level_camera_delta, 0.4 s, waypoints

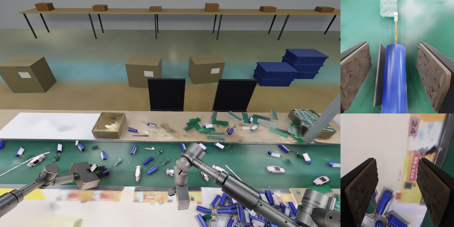R 45 795 312, 0 100 1, -10 -1 99, 37. L -379 868 490, 53 65 54, 71 1 -71, 43. Base. Camera 890, 0 66 75, 100 0 0

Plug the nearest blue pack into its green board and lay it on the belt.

R500500500500500500501 L502482500500500499499 B500500500
